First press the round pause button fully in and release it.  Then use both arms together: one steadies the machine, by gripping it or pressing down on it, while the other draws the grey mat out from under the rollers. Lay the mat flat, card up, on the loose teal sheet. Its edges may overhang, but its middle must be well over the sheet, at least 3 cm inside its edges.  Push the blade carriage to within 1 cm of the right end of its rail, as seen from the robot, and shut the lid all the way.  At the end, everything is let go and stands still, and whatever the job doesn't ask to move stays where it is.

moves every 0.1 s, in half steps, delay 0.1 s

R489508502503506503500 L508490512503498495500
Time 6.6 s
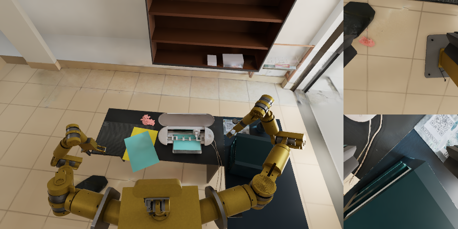C555 R602767398501596527576481563090e646722362 L369806371502600499600498502092e330758344

R476516502504512505500 L517482522505498490500
R460530506505522509500 L528466542511496485500e476466502
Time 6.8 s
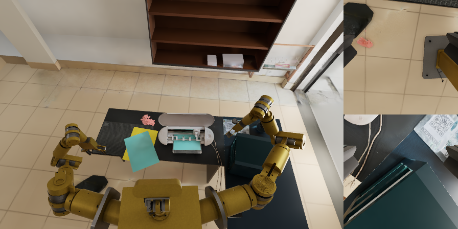C555 R600768398501596529579482558090e645723362 L370804373505600501600495503092e329757344

R443542510508530512500e494506502 L537452558514492480500e470458502
R431552509509534513500e488508505 L535438571516488476500
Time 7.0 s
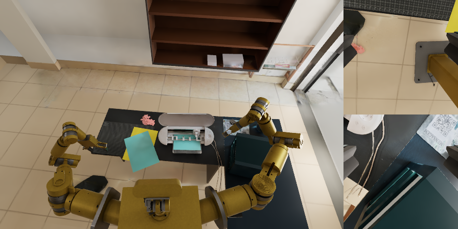C555 R594773400500595531587485547090e644724363 L374799380513599507599487506092e327754345

R434552507510538512500 L544432578518490472500
R424554507510538515500 L548432580519490470500
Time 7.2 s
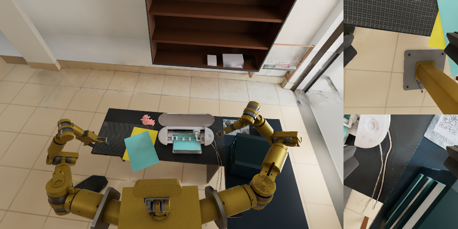C555 R589776401500593536593487535090e643725364 L378793386520597512597479508092e326752345

R419558507512536516500 L551432580519488470500
R429552506509532513500e449526518 L545440567517490474500
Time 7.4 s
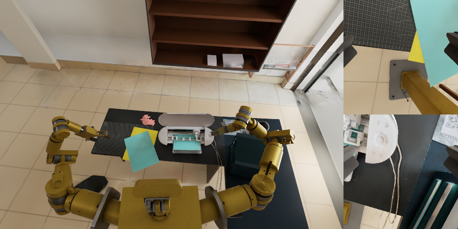C555 R579783404500591542599493514090e636730366 L383784397533592523593464512092e327751346

R436544502508526512500e453516516 L538450557516494478500
R457530500505516506500 L528468539509496487500
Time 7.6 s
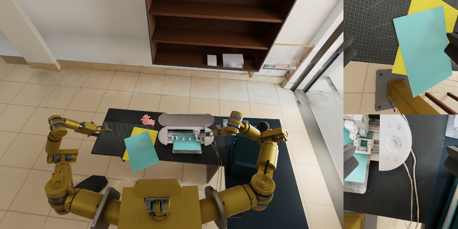C555 R573788404501590544600497502090e631733368 L387778404539587530589456512092e327751347

R467520499501510504500 L520480523505498490500
R485512497 L512492508
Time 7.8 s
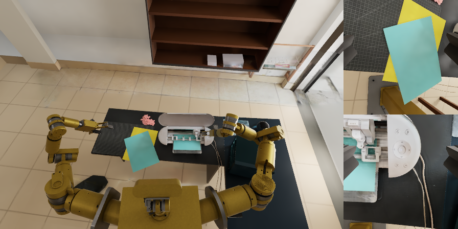C555 R569789405501589546600500499090e628734369 L389775407542585532587452512092e327751347

R493506495e500494500 L506500500
R497502497e504490499 L504502499
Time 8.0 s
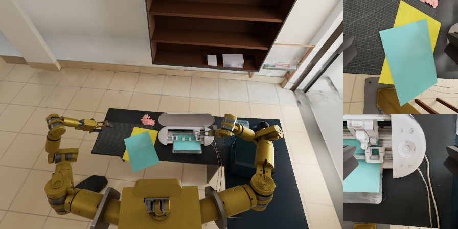C555 R569791404501589545600499498090e627734369 L389775407543584532587452512092e328751347

L504502499
L505504496
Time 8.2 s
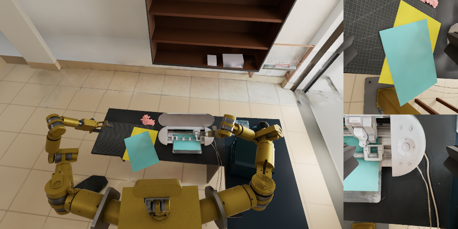C555 R569791405501589546600499499090e627734369 L389775407543584532587452512092e328751347

L506504498
hold
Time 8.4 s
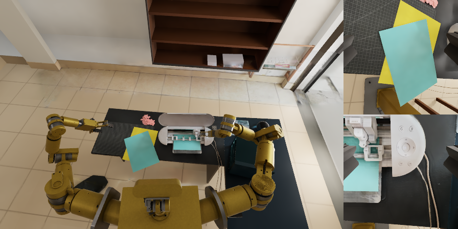C555 R569790405501589546600499498090e627734369 L390775407543584532587451511092e328751347

hold
hold
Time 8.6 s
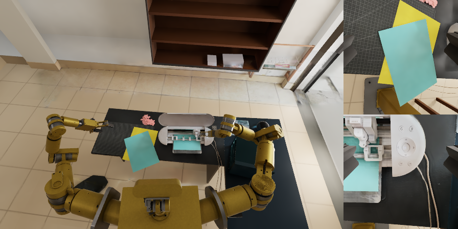C555 R569790405501589546600499498090e627734369 L390775407543584532587451511092e328751347

hold
R505508503497494500500 L517506496500500497460
R509516508494488500500 L533512492499500493460
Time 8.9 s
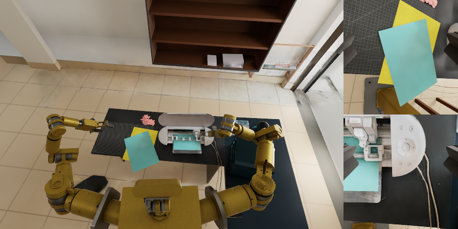C555 R568790405500589545600499501090e629734369 L391775407544584532586451511082e328752347

R522530513489480496500 L559526483500500487460
R529540515485472495500 L584536478500498482460
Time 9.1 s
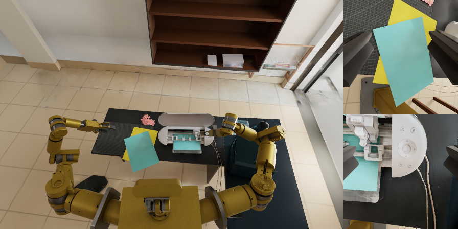C555 R569792406498590543600499507090e632734367 L395776406546583532585448511054e329754346

R538550520480470496500e562494468 L601546471499500477476
R544556523479466494500e550494472 L609550467498502476490
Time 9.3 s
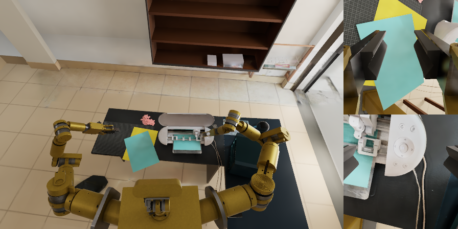C555 R572798408493593535597498524090e639734364 L408781404554577534579440512020e331763342

R545554525479466494500 L612554464498502476500
R540554521479468494500 L615554462498500476500
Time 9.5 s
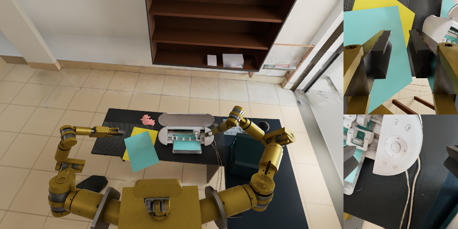C555 R575802410492595529594497535090e642734362 L416784402559573534575434511020e334769339

R530544516482476494500 L615552462496500474500
R520536511485482497500 L616552460496502474500
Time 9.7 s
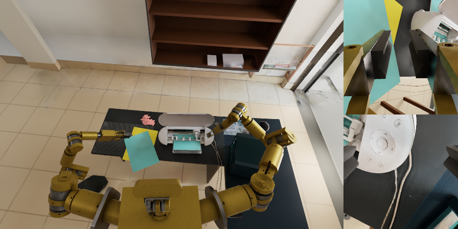C555 R580808413492598519588498547090e643735361 L431790399567565535566426512020e340779331

R512530511492486499500 L616554460496502477500
R508526512496492498500 L616552460498502476500
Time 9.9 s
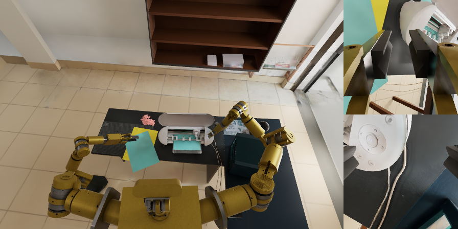C555 R582812414491598515585500552090e642735362 L443794396573559535559420512020e346787324

R505526512 L616548460496500474500
R500526513 L616552460495500473500
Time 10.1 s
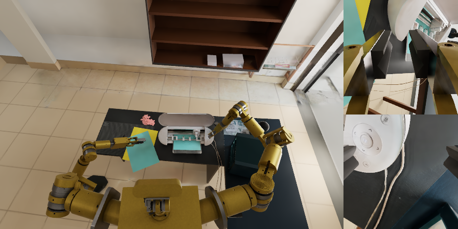C555 R582814415491599514584500554090e641736362 L455799393578552535552415512020e353793315

R501518507 L619550460496502474500
R500510503 L616552460495500476500e580534409
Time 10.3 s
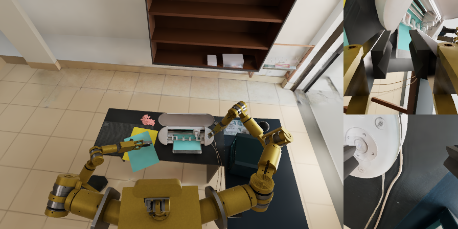C555 R582816416491599514584500554090e641737362 L464802391582546535545411511020e358796308

R500506503 L611556470496500477500e576522423
R500506503 L609564480496500480500
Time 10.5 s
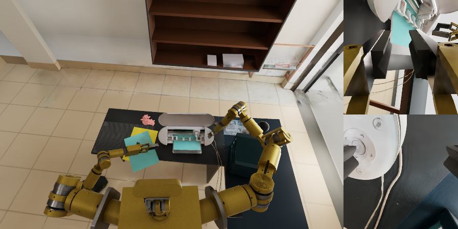C555 R582817417491599514584500554090e641737362 L479809388586537535536407511020e368800299

R500506503 L588570495496500490500
R500506500 L569570509
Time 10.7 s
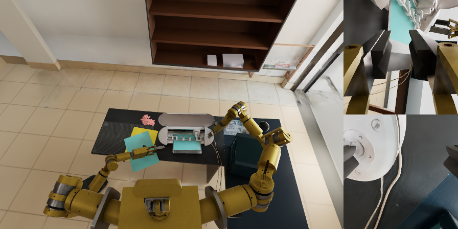C555 R582817417491599514584500554090e640738362 L489817387588534534532406512020e374801296

L546546510
L531528508
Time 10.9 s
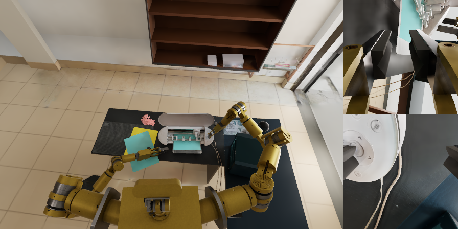C555 R582818417491599514584500554090e640738362 L494823388588534534532406513020e377801296

L514512504
L503504500
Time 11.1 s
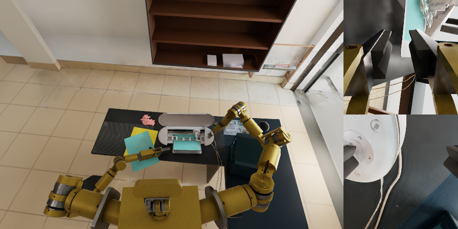C555 R582818417491599514584500554090e640738362 L495825389588534534532406513020e378801297

L500500500
hold
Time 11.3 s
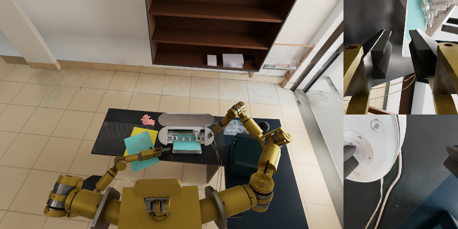C555 R582818417491599514584500554090e640738362 L495825389588534534532406513020e378801297

hold
R500502503
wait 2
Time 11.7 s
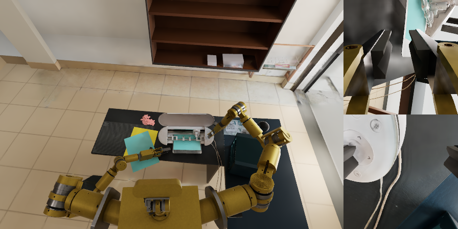C555 R582818417491599514584500555091e640738362 L495825389588534534532406513020e378801297

hold
hold
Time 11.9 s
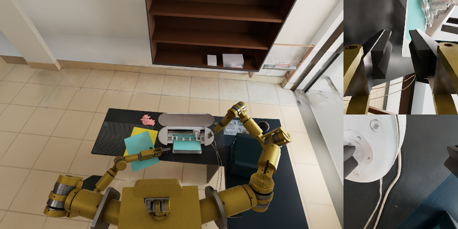C555 R582818417491599514584500555091e640738362 L495825389588534534532406513020e378801297

hold
L504500502
R498502501 L510498502
L514496504
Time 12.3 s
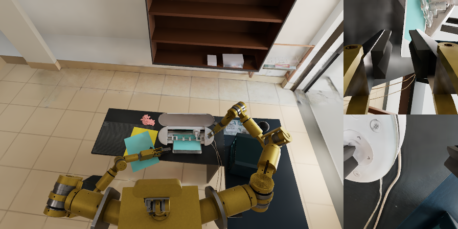C555 R582818417491599514584500555092e640738362 L496824389588534534532406512020e379801297

L518496506
R501490492 L519496507
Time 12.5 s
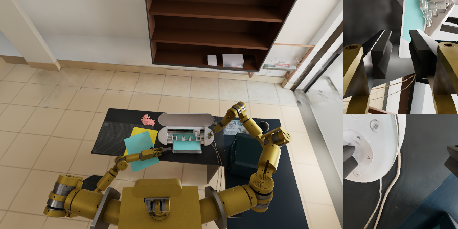C555 R582818417491599514584500555092e640738362 L498824390588534534532406512020e380800298

R501478486 L520498504e499498517
R496478490501506502500 L517500504e493498517
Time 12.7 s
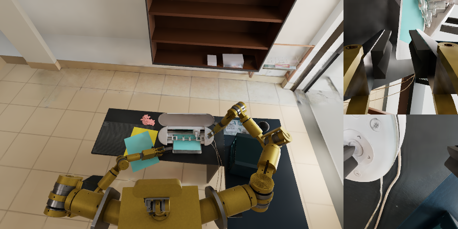C555 R582817415491599513584500554092e641738362 L501822390588533534530406513020e381800299

R495486494501512502500 L512506505
R490490495503520500500 L512504505
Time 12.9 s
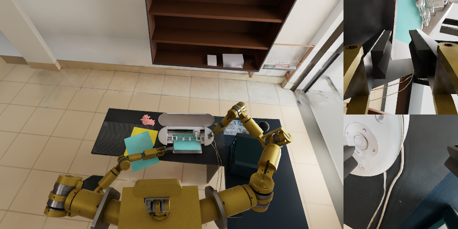C555 R582816415491599514586500551092e641737362 L502823390588533534531406513020e381800300

R483492496506530500500 L512504505
R475492493508536501500 L514504507
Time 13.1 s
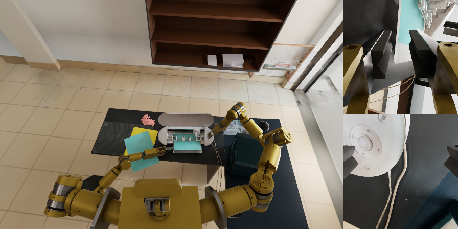C555 R580815414493598516592500539092e640737362 L503825391588534534531406513020e382800301

R474492491510542502500 L515504505
R471492491508540501500 L514504504e495496515
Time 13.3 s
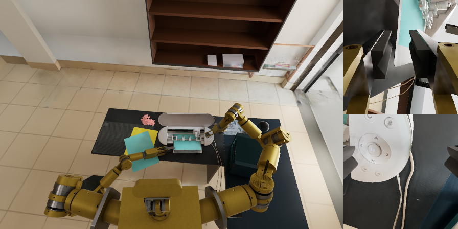C555 R578814414495598521598500522092e638738363 L504825392588534534531406513020e383800302

R474494491507538502500 L514504504e492496518
R476496494505528503500 L511508504
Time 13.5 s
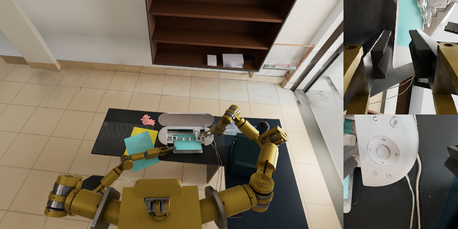C555 R575813413499597524600500506092e636739364 L507825392588533534531406512020e383799304

R482500494504518502500 L512504505
R489512499503510500500 L512504505
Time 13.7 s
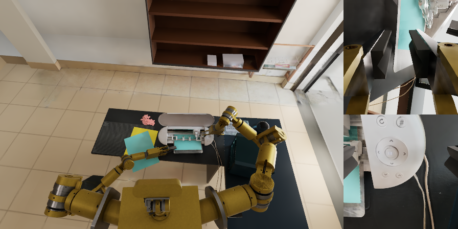C555 R574813412500597526600500501092e634740365 L507826393588534534532406512020e383799305

R493522504 L512504505
R495528504 L512502505
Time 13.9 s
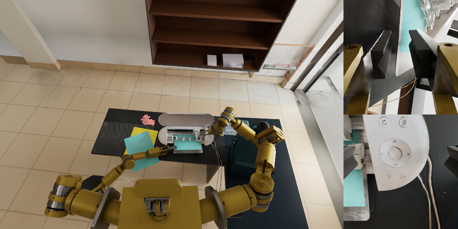C555 R573815413501596527600500498092e633741365 L508827394588534534532406513020e384799305

R497530505 L510502502e493496514
R498518501500502500460 L504500502500500500480e489498512
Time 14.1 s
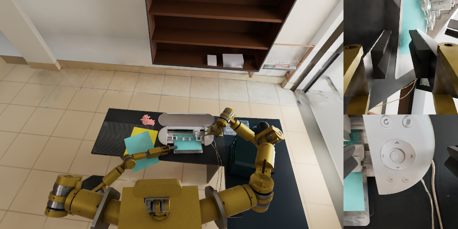C555 R572817413501596527600500498092e633742365 L510826393588534534531406513020e384799306

R500506497500502500460 L500504500501500502480
R500500500500500500460 L498500501500500500490
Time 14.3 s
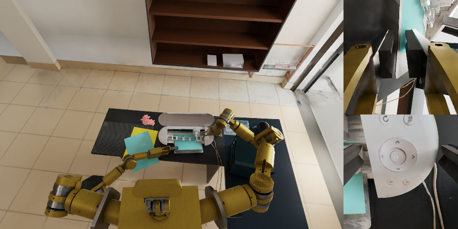C555 R573818414501596527600500497069e633743365 L510825394588533534530405512011e383798307

R500500500500500500460 L500500500500500500490
R500500500500500500460 L500500500500500500491
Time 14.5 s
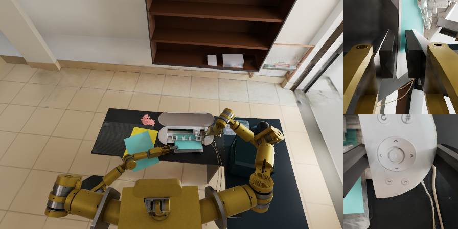C555 R573818414501596527600500497069e633743365 L510825394588533534530405512010e383798307

R498500501500500500460
hold
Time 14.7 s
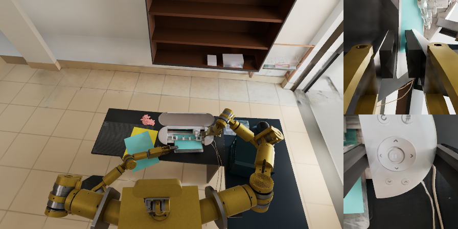C555 R573818414501596527600499497069e633743365 L510825394588533534530405512010e383798307

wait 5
L500500487502500496491
L499498472502502490491
L498502454502504490491
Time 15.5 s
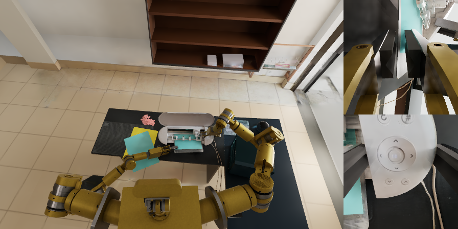C555 R573818414501596527600499497069e632743365 L510824392589529534527404511009e381799305

L495504449503504495492
L495506430
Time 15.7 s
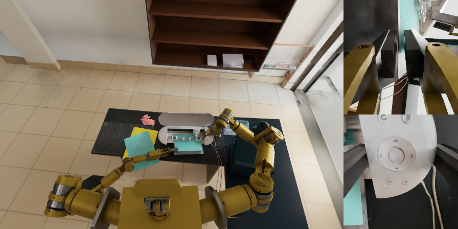C555 R573818414501596527600499497069e632743365 L510824387590526534525403509008e379800302

L498506415500504500493
L498504406501506489493e454502455
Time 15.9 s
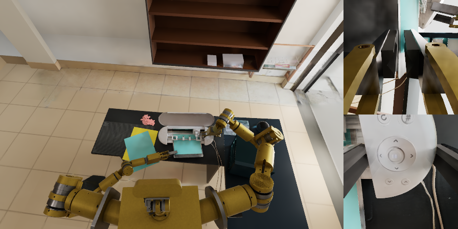C555 R573818414501596527600499497069e632743365 L509824379591526533525403508008e376800296

L498502409506506479493
L493506421506506482494
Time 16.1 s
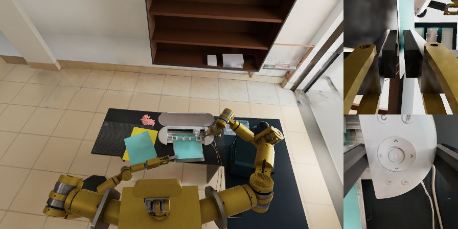C555 R573818414501596527600499498069e632743365 L511823368594517531516401506006e370800295

L490518443502506490495
L489526457505504493500e511506448
